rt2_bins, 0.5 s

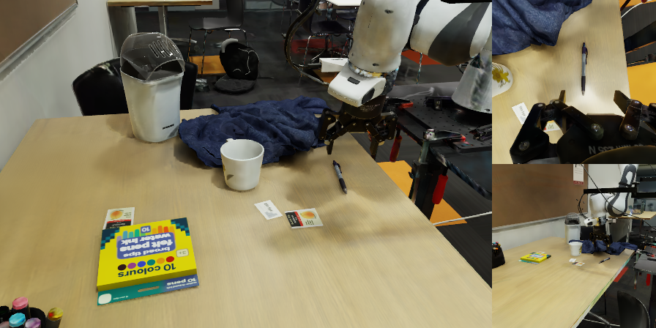R 423 135 97, -5 -21 -98, -98 21 0, 87. Camera 793 786 497, -19 -84 -52, -98 21 1

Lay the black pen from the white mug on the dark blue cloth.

0 128 129 128 128 128 128 1
